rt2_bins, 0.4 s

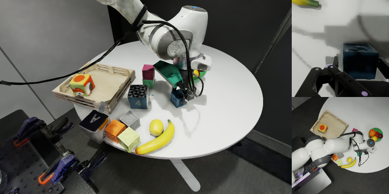R 654 -236 33, 0 1 -100, 44 90 1, 78. Camera 207 -415 478, 56 46 -69, 61 -79 -3

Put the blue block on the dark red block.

0 128 128 128 128 128 128 41
